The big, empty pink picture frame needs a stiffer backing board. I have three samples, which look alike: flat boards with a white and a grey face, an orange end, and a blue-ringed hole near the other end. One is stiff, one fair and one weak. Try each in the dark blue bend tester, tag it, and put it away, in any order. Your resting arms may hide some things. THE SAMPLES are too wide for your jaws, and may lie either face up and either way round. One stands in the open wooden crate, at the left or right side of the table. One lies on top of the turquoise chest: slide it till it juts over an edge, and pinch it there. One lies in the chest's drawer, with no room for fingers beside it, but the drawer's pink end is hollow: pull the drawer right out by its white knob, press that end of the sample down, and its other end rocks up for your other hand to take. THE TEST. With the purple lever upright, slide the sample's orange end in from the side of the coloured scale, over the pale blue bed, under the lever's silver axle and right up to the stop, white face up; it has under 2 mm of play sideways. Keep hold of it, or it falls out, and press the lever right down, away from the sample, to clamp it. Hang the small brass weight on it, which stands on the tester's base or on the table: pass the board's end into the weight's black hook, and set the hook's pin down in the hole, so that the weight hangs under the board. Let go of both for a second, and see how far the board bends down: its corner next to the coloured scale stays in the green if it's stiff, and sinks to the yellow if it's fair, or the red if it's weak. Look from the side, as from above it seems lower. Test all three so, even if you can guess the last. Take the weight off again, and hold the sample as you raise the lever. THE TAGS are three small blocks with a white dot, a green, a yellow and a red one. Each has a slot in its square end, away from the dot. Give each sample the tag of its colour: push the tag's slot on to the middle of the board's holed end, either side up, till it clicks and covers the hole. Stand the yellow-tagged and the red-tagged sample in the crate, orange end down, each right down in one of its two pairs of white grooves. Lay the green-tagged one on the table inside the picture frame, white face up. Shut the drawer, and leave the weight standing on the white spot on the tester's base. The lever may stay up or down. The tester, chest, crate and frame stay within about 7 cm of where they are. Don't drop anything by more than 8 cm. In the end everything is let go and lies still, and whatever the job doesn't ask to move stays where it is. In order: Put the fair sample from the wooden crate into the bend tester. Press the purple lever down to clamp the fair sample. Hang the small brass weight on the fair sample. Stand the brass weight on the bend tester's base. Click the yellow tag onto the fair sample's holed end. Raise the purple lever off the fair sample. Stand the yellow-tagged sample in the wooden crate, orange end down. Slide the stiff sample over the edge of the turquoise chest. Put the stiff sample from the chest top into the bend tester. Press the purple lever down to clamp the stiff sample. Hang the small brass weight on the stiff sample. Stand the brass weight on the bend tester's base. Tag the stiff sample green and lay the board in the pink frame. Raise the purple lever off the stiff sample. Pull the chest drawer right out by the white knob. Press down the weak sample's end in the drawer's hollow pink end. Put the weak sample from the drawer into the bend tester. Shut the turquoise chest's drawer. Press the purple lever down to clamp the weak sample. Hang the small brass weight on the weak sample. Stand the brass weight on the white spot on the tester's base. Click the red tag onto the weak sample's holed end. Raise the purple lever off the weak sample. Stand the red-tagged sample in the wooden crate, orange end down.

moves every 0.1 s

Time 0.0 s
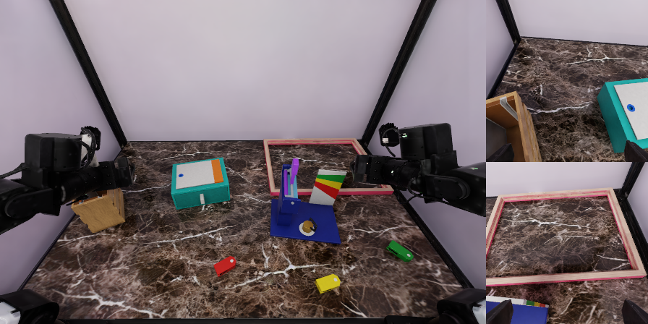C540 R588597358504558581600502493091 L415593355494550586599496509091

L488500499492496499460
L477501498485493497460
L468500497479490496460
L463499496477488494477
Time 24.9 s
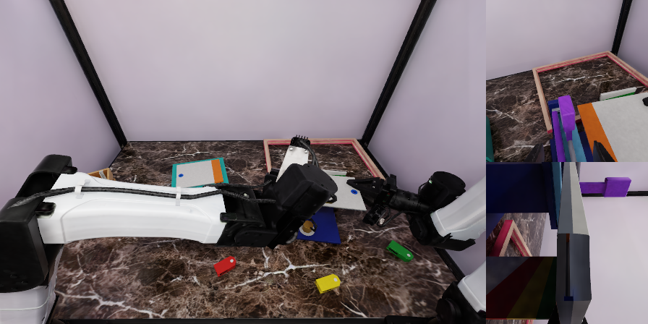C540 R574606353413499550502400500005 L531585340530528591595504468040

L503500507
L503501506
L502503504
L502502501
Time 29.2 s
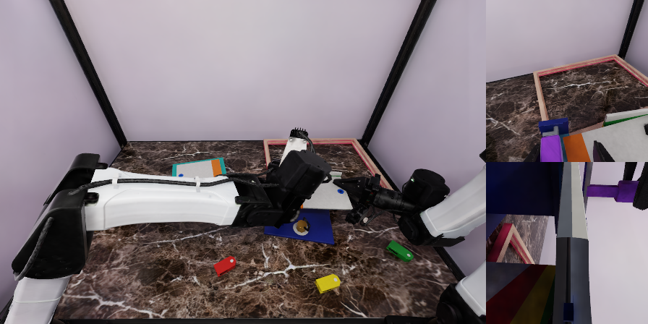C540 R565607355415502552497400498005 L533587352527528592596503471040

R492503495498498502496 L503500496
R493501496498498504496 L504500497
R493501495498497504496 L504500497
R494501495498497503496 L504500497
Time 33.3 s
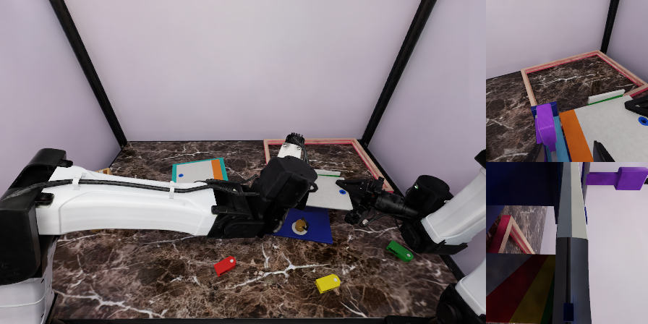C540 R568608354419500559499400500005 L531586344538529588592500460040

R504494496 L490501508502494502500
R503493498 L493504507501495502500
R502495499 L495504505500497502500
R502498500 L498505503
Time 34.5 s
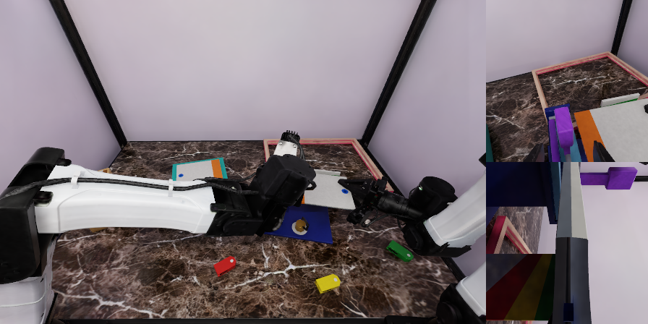C540 R568606353420498560502400499005 L528586346533528590594503465040

L503502500
L503502500
L503502500
L503502500
L502501500
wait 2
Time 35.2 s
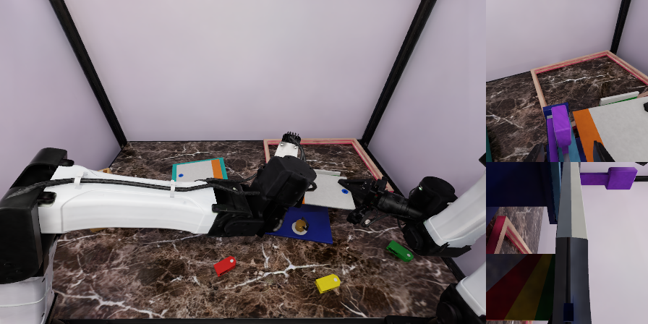C540 R568606353420498560502400499005 L528586346534529590593503464040

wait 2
R497501501 L500499503
R494501501 L499500505
R493501501 L499500505501499499500
R492501502 L499501506
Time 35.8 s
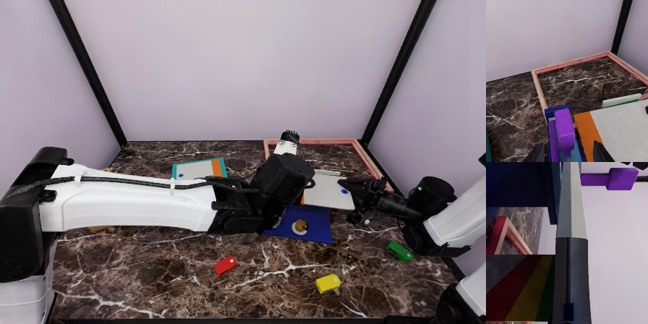C540 R568606353420499560501400499005 L528586347533529590593503465040

R490501502 L500501506
R491501502 L500501505
R490502503 L501500504
R490502504 L501499502
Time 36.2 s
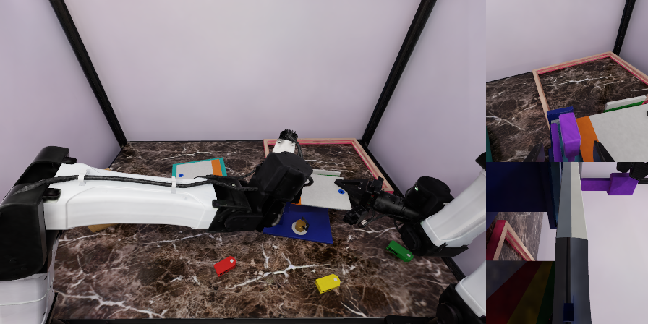C540 R566606353420499560501400499005 L527587349532529590594502465040

R491502504 L502499500
R493502503 L502499500
R496502503 L502499500
R496502502
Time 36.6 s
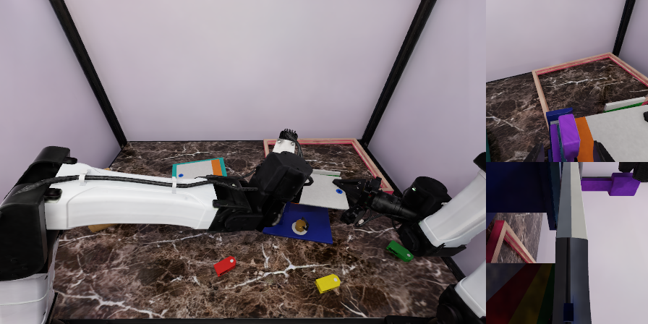C540 R565606353420499560501400499005 L528586349533528590594502465040

R496502502
R496502502
R496502502
R498500502
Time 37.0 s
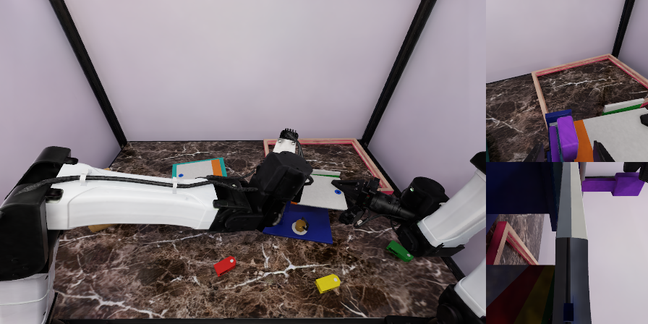C540 R564607353420500561501400501005 L528586349533527590594502465040

R499498502 L500502499
R500497502 L499502499
R500497502 L499502499
R500497502 L499502499
R500497501 L500502499
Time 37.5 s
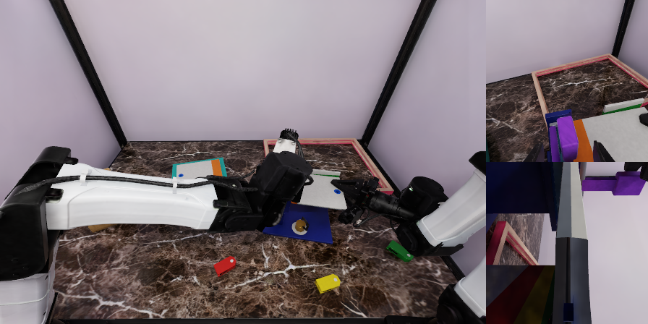C540 R564607354420499561501400500005 L528586349533527590594502465040

L500502499
L500502499
hold
L499502499
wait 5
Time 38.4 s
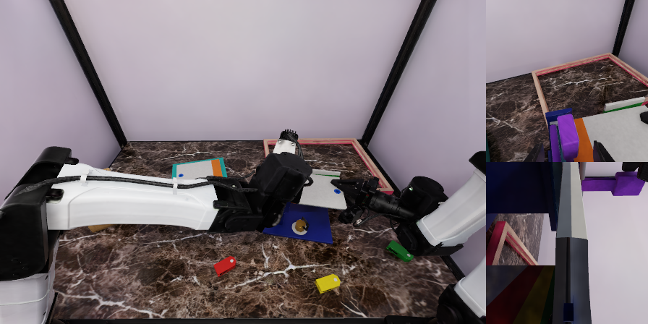C540 R564607354420499560501400500005 L528587349533528590594502465040

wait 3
R498502501500499499496 L502500504
R497504501500499497496 L503501507
R494505502500499496496 L505502510
R493507502498500496496 L506502513
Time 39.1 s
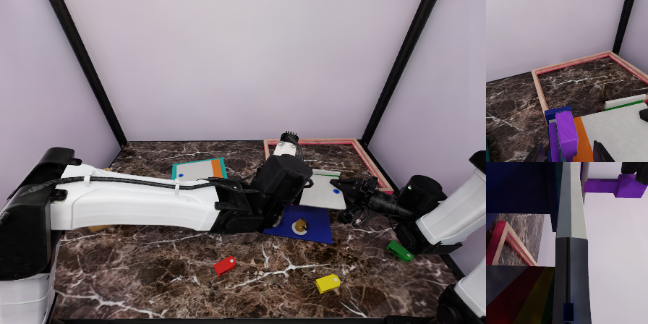C540 R563607354419500559499400499005 L528589349533529590593503465040

R493506501498500497496 L505499514
R493505501 L504493512
R492505502 L503489509
R491505502 L503487507501499497500
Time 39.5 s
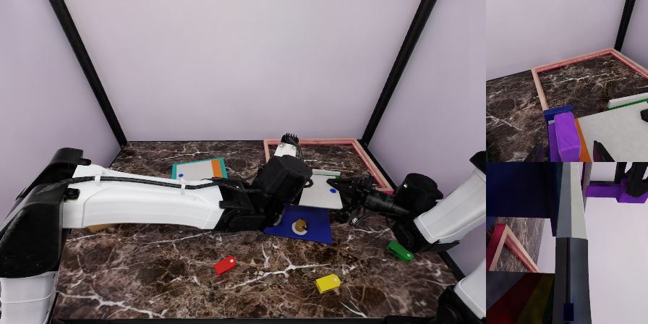C540 R561607355419501559498400498005 L529590351532530590594504465040

R493504501498501501496 L503489506
R496504501498501503496 L503489506
R498504500498501503496 L501493505
R498504500498501502496 L499498504
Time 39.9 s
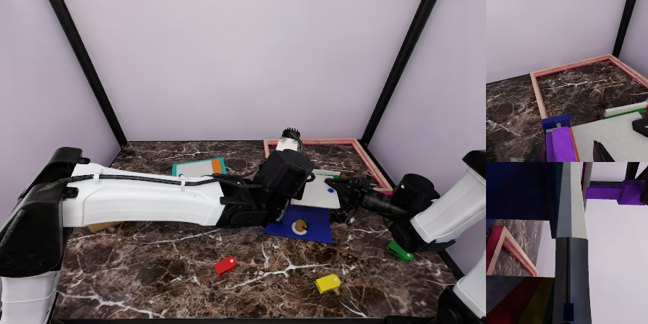C540 R560607355419500559499400498005 L530587352533528590594501465040

R498503499 L499501502
R497503499 L500502501
R498503499
R498503499
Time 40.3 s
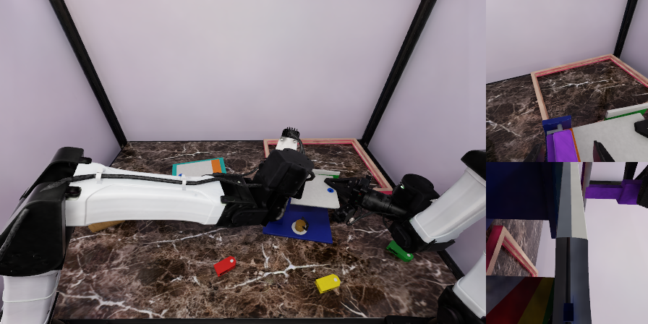C540 R560607355419499559499400498005 L530588353532528590594502466040

R498503499
R499503499
R499503499
R499503498
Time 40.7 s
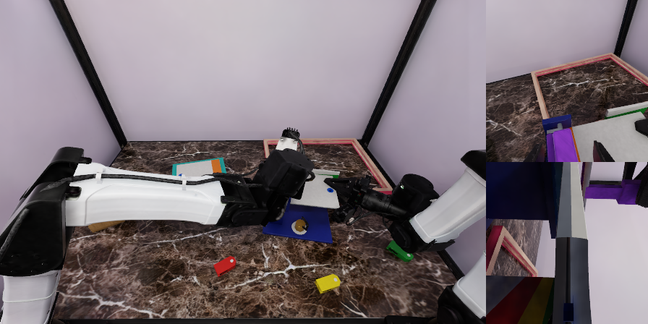C540 R559607355419499559499400498005 L529588353532528590594502466040

R499503498
R499503499 L492502500497497494486
R499503499 L484504501493494488486
R500503498 L479506501489492482491
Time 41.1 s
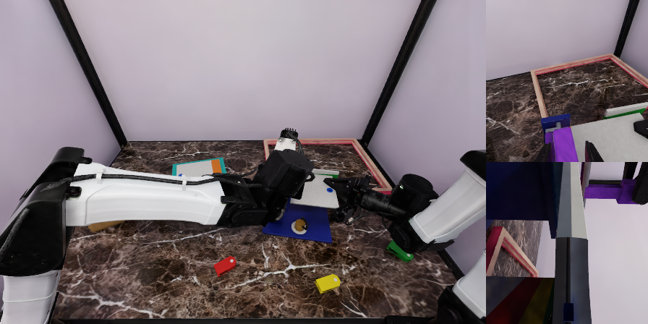C540 R559607355419499559500400498005 L529590353532529590595498468026

R500503498 L475507501487491478500
R500503498 L474501501486491475500
R500503499 L476494501486491472500
R500503499 L477493501486492470500
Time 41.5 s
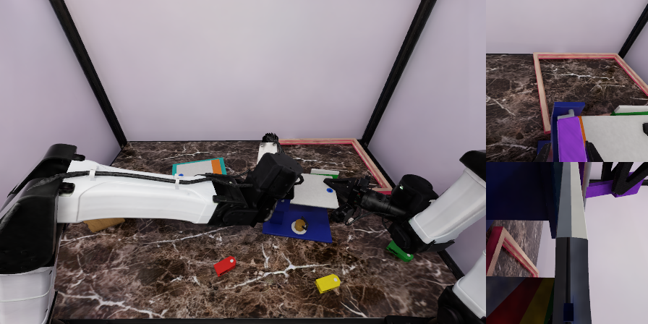C540 R559607355420499560500400499005 L523594353530535588595477477026

R500502499 L479495501486493469500
R500502499 L480499501488495468507
L482500501490496466507
L485500500493498465505
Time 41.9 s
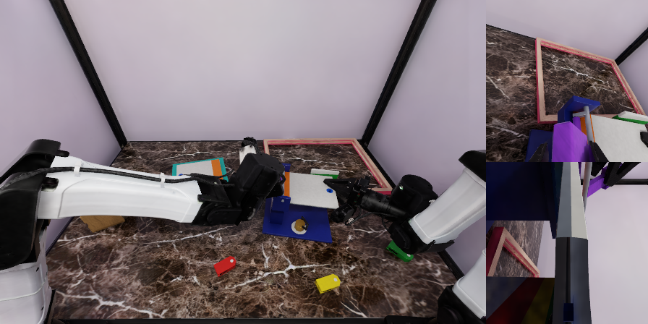C540 R559607355420500560500400499005 L518598354535538586587453486033

L488500500494499464500
L490501500495499465500
L489505501495499466500
L488510502495498470500
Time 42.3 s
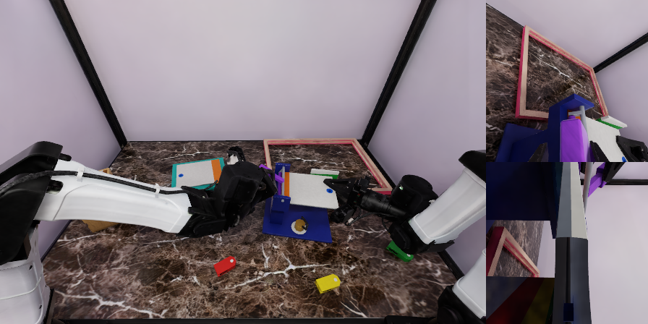C540 R559607355420500560500400499005 L517599354547529583568428487033

L487514502495498474500
L486516503495497479500
L487517504495497487500
L488520505495496486500
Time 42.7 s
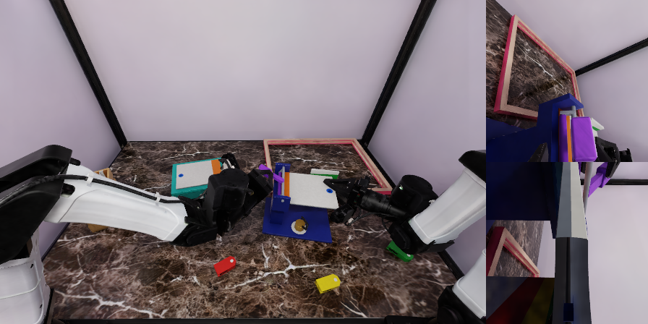C540 R559607355420500560500400499005 L517599353553520582550414489033

L489523505494496484500
L489525505494497484500
L490526505494497484500
L491528505493498483500
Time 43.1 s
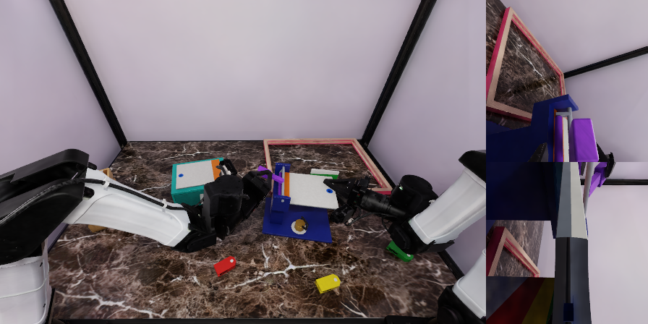C540 R559607355420500560500400499005 L517600354555512582534407491033

L492528504493498484500
L491526503494498489500
L491523502495499495500
L492518501496499498500
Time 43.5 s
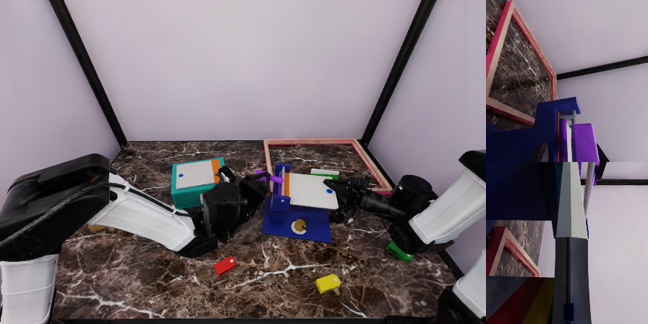C540 R559608355420500560499400499005 L517603355555508583523403494033

L492517501496499500500
L492517501496499501500
L492517500497499501500
L492516500497499502500
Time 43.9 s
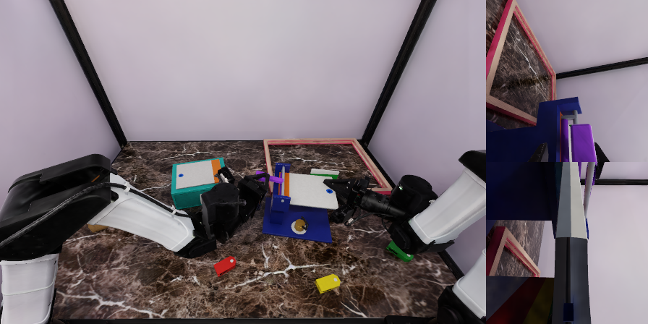C540 R559608355420500560499400499005 L516604355556508583521402495033

L494514500498499502500
L497509500
hold
hold
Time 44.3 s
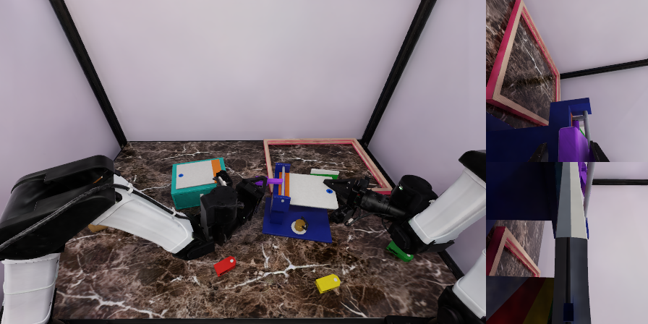C540 R559608355420500560499400499005 L515607355555510583522402497033

R500499500500500501540 L499498501500500506508
R500499500500500501540 L498495501501500510508
R513499491500500501534 L498495501501500510506
R525498483500501500500 L499492501502500508500
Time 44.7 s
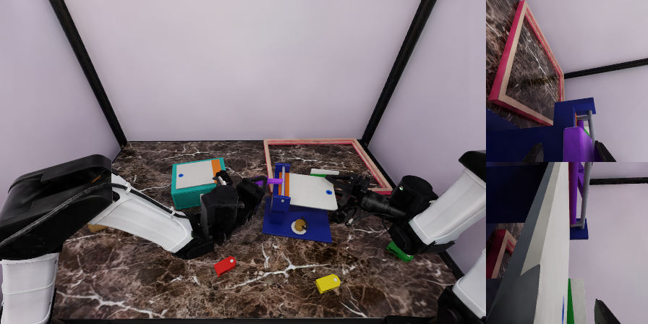C540 R560609354420501560501400503044 L515608355555513583526403497041

R535498476 L500492501502500506500
R534484491499506504495 L500492501502500505500
R526474506496509508495 L500492501502500505500
R512470513490509512500 L500492501501500504500
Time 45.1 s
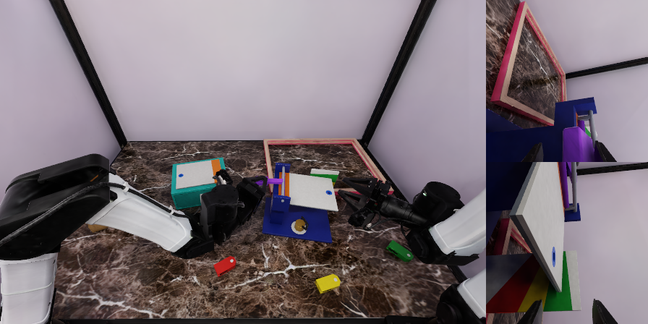C540 R569605350423499564507400507040 L515608355555514583529404497041

R505472514485509514500 L500493501501500503500
R500475514480509515500 L500493501
R495478514477509515500 L500493501
R489482509475508514500 L501493501
